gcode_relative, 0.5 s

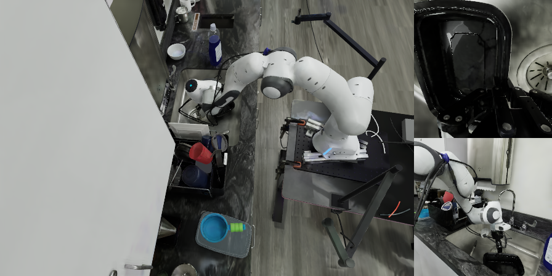R 679 -172 42, -9 -31 -95, 71 65 -28, 12. Camera 352 660 1324, 19 -42 -88, -97 -24 -10

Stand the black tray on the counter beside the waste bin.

G91 G1 X-6.2 Y-5.6 Z94.6 A-0.1 B-0.1 C0.1 S0.0
